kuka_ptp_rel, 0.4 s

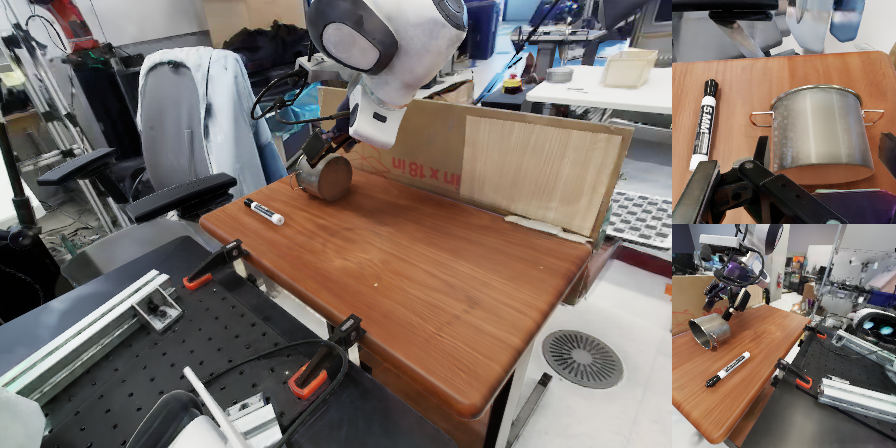R joints 30 38 -32 -112 77 112 39, 579 162 91, 0 72 -69, 100 0 -1, 84. Camera 168 -351 356, 53 66 -54, 73 -67 -11

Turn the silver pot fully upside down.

PTP_REL {A1 0.32, A2 2.20, A3 0.99, A4 1.08, A5 1.68, A6 0.91, A7 -0.20}
